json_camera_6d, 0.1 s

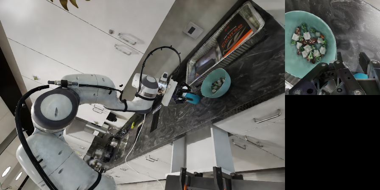R 282 8 779, 96 26 11, -29 88 38, 36. Camera 529, -88 -43 -20
{"arm": {"position": [0.282, 0.008, 0.779], "rotation": [-0.005, 0.398, -0.917, -0.287, 0.878, 0.383], "gripper": 0.036}}

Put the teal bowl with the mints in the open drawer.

{"arm": {"position": [0.287, -0.005, 0.777], "rotation": [0.019, 0.392, -0.920, -0.309, 0.877, 0.367], "gripper": 0.036}}
